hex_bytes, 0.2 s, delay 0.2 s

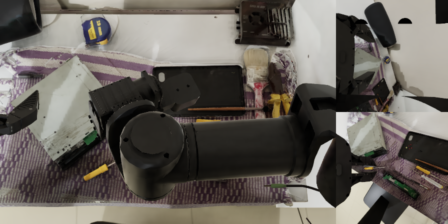R -92 733 138, -17 98 -9, 46 -1 -89, 19. L -280 646 263, 35 58 74, 91 -2 -41, 108. Camera 797, 0 95 30, 100 0 0

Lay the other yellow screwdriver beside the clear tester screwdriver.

7BD7EA8117EF7E47CFD10800800800800800800000
